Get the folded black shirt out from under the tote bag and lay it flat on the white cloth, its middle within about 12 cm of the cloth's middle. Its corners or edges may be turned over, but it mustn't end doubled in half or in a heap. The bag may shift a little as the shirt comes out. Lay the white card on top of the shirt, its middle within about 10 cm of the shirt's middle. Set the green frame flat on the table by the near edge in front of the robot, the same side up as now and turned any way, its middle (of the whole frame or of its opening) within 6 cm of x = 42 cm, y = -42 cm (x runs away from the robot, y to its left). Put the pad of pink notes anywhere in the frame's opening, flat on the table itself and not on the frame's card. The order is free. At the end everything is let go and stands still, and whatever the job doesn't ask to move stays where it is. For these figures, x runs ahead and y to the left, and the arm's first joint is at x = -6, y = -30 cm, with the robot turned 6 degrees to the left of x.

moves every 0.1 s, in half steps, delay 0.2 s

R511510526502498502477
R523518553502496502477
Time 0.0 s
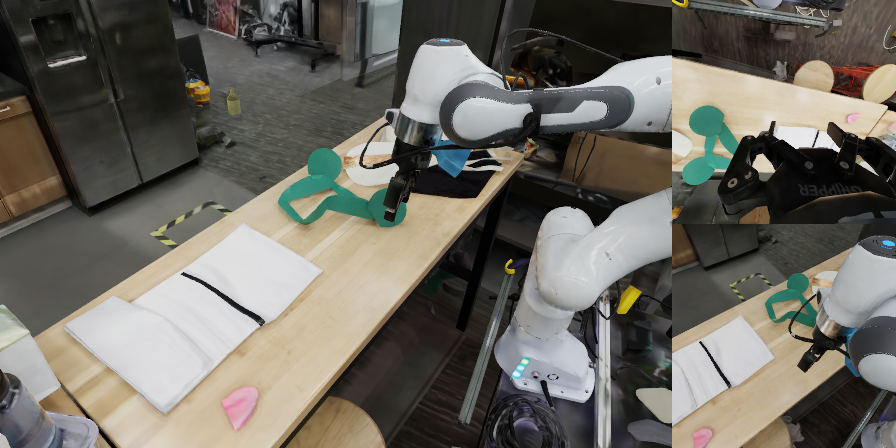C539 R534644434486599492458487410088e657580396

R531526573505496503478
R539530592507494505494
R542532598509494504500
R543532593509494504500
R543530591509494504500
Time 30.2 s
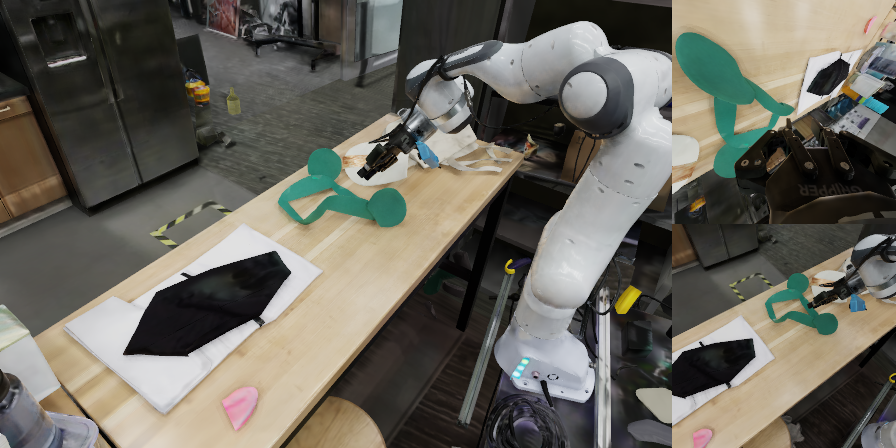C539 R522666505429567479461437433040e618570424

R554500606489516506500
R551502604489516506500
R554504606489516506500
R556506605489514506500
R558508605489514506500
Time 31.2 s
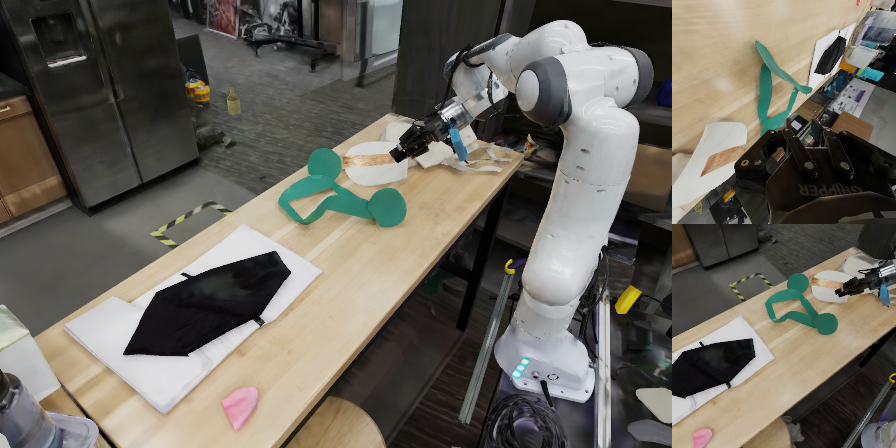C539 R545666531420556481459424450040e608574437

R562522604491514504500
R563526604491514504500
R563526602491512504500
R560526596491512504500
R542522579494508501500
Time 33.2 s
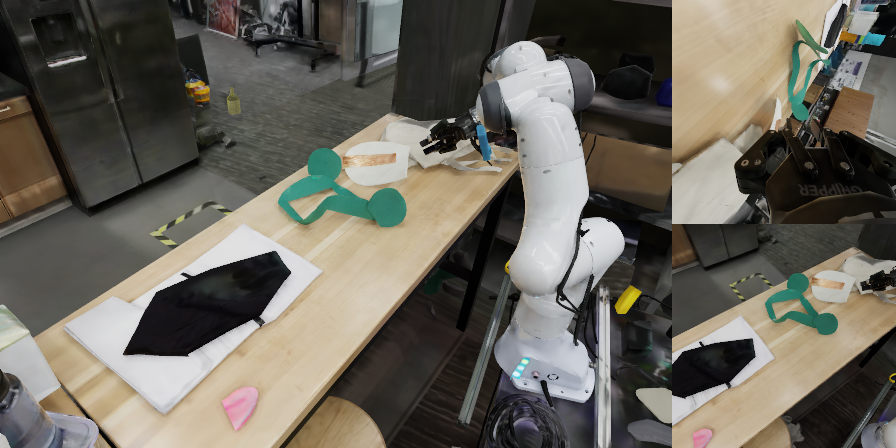C539 R571675560413547487459415466040e602591465

R500502520
R501504514
R504504507
R503500504
R504498499
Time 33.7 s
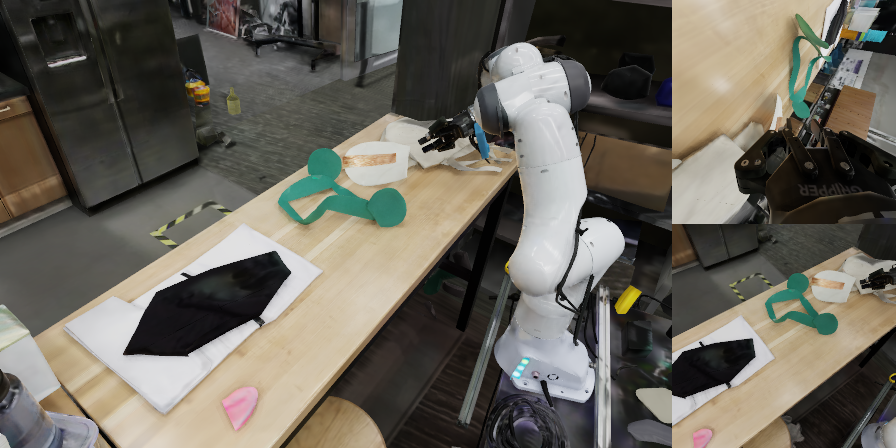C539 R570676563413548487458415468040e602593466

R504496497
R502496498
R499496496
R497496496
R497498496
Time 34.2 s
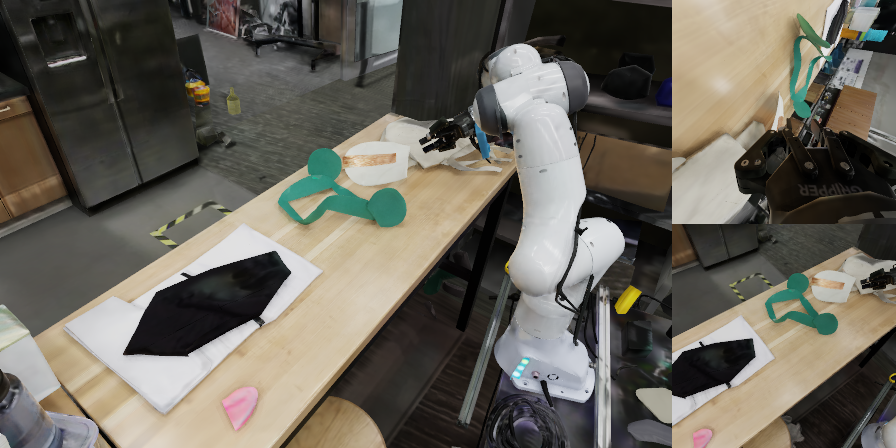C539 R570676564413548487458415468040e602594467

R497498496
R497498496
R497498496
R497498496
R497498496
R497498496
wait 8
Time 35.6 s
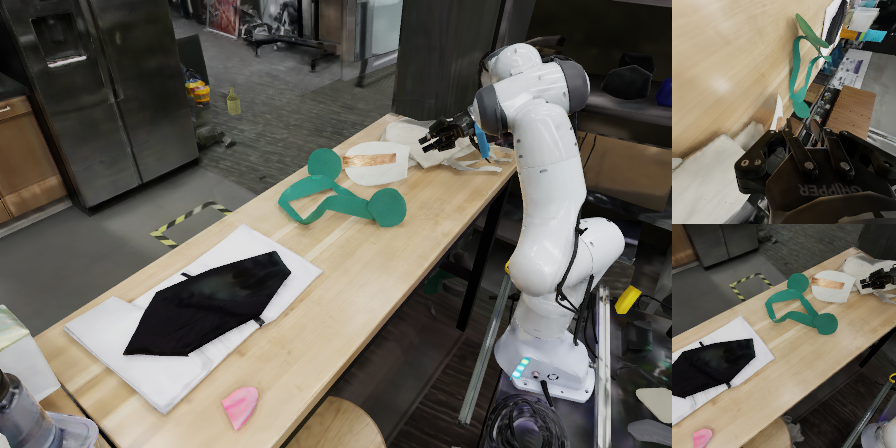C539 R570675563413548487458415468040e601593467

hold
hold
hold
R494530499502500502500
R489558496
R478582494505498503500
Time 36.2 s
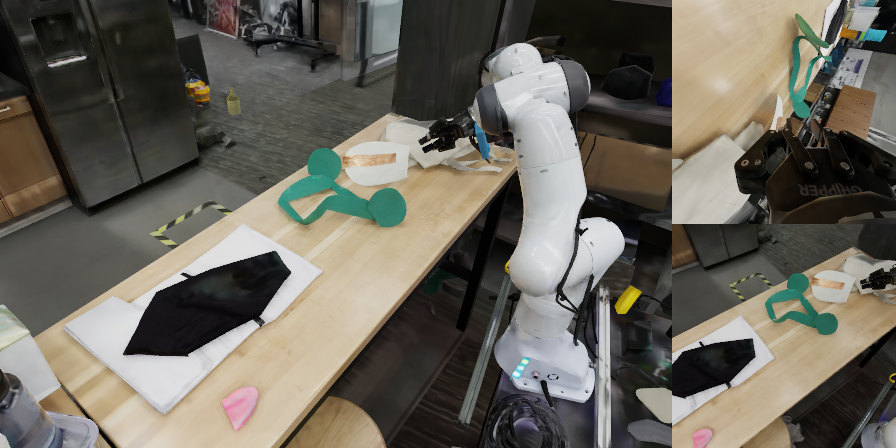C539 R570676563413548488458415469040e601593466

R469598496507496503500
R455594497507496503500
R449580500505496503500
R449560502
R464538505
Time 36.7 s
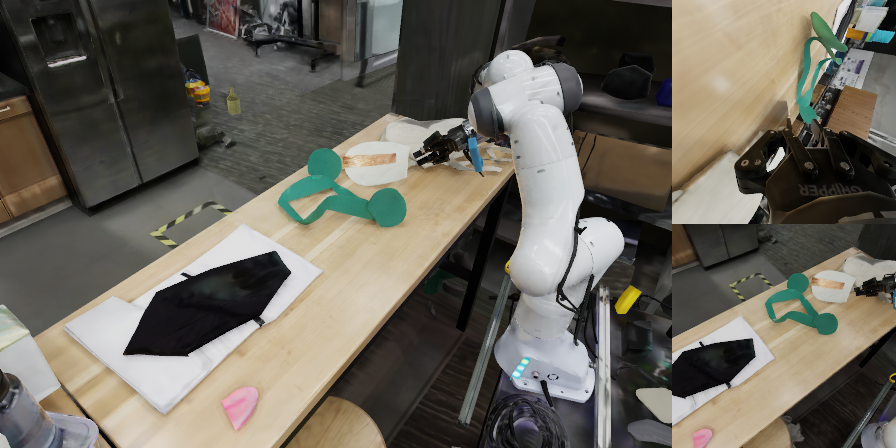C539 R566688561413547488458415467040e599595468

R471526506
R475520507
R477520507
R476522505
R476524505
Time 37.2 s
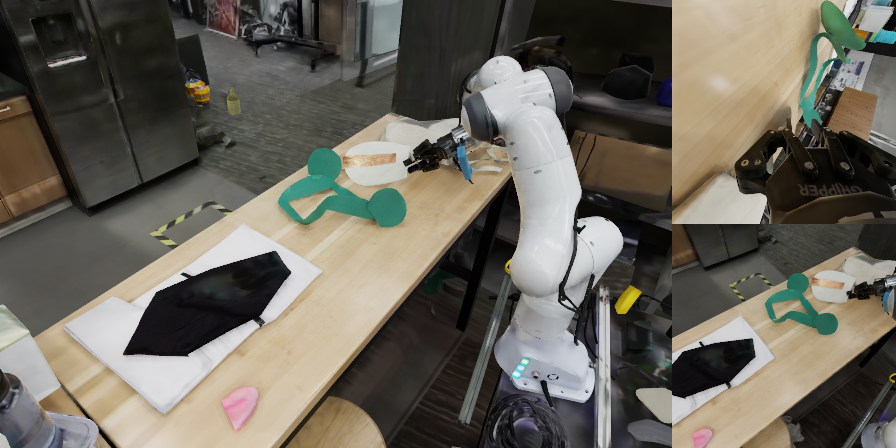C539 R559693560413547488459415466040e596598469

R478524504
R479524506
R481522506
R485520507
R489518508
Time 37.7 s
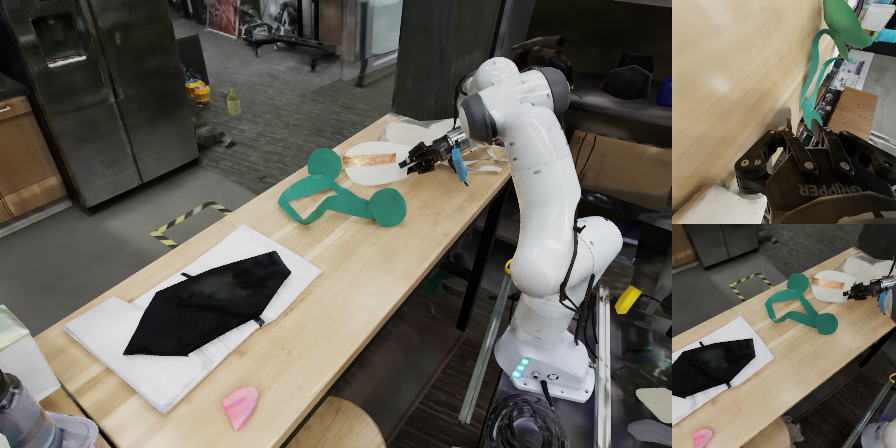C539 R555695560413547488459415466040e595598469

R493516507
R496514509
R496514509
R496512509
R497512507
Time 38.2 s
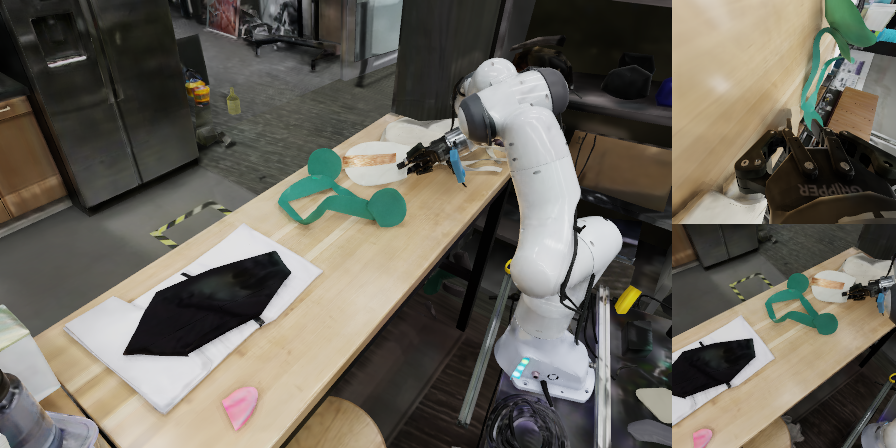C539 R554696559413547488459415466040e594598469

R499510506
R502504508
R502498508
R502494508
R501494506
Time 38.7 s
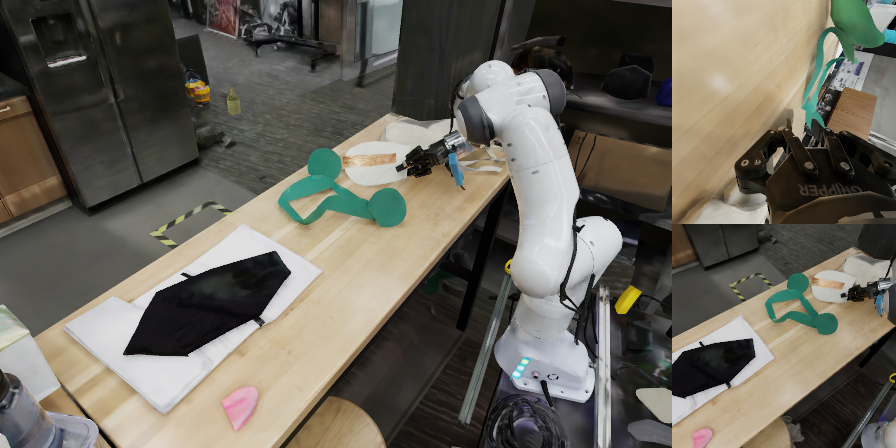C539 R554698560412547488460415465040e594599470

R501496504
hold
hold
R499502496
R499502496
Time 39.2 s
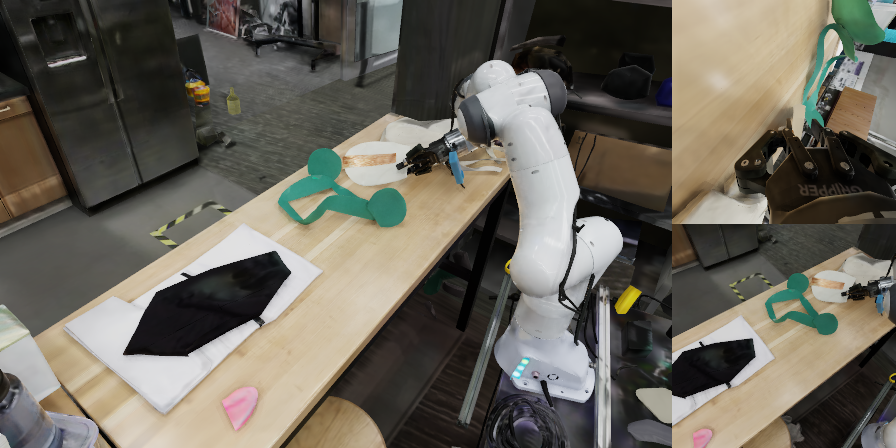C539 R554697561412547489460416465040e595600470

R501500496
hold
R502498498
R502498498
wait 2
R502498498500500498460
R502498498500500498460
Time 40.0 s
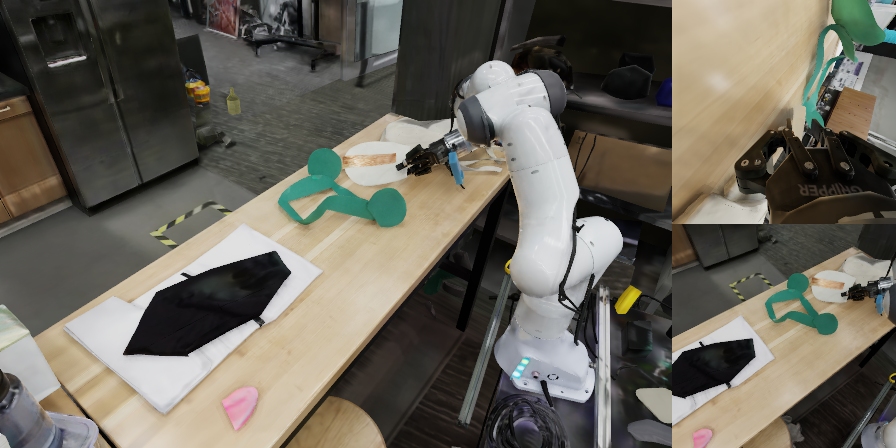C539 R554697561412546488460415465040e594600470

R502498498500500498461
R502498498500500498476
R502500498500500498493
hold
hold
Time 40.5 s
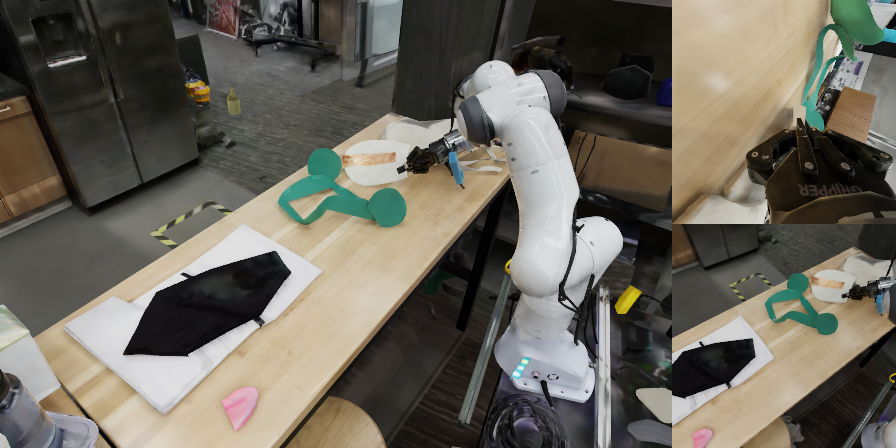C539 R554697561412546488460415465004e595600470

hold
hold
hold
hold
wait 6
R502458498498498500497
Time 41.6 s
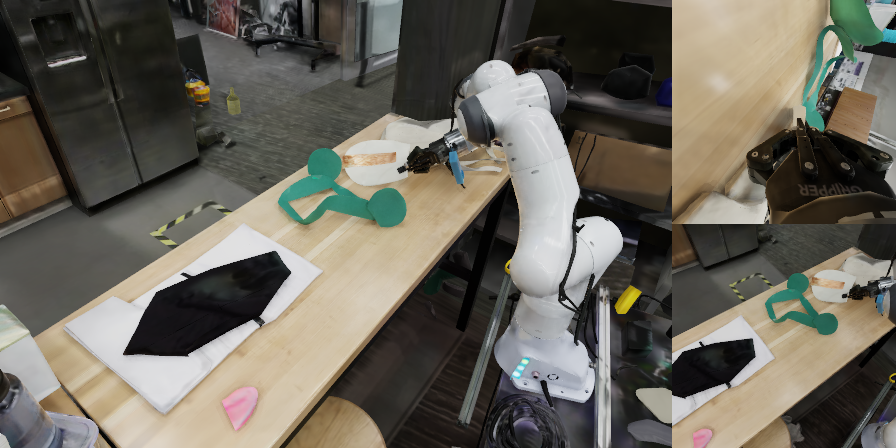C539 R554697561412547488460415465003e595599470

R503414495496496501497
R505372495496494501497
R507342495495492503497
R498338482495492503497
R492346469493490505497
R473384448493490504497
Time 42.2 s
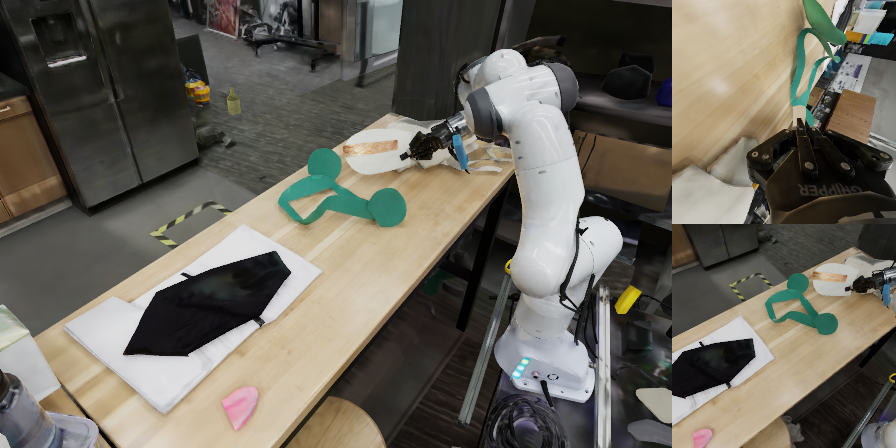C539 R555681560414548484459415466003e597594465

R458416433493490504497
R451444426493490504497
R444470415493492505497
R446486411495494505497
R446494411495496505497
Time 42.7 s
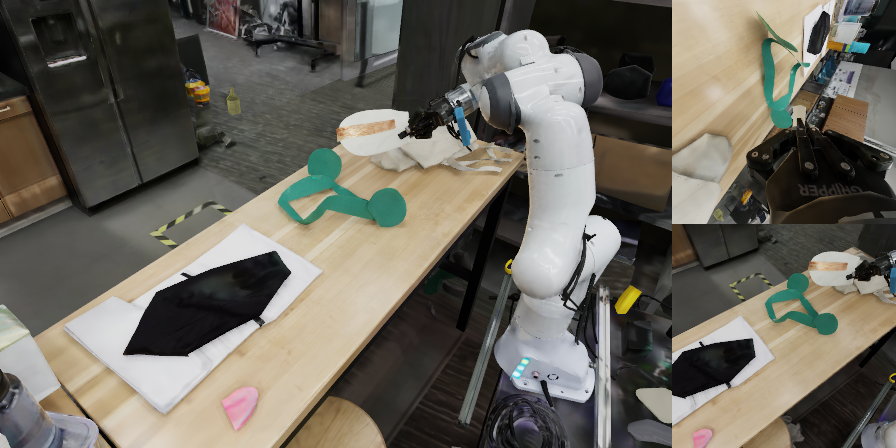C539 R550661552415547477461414467003e601585456

R445494409495496505497
R443492407495496505497
R443490409497498505497
R441490410496498503497
R441488408496498503497
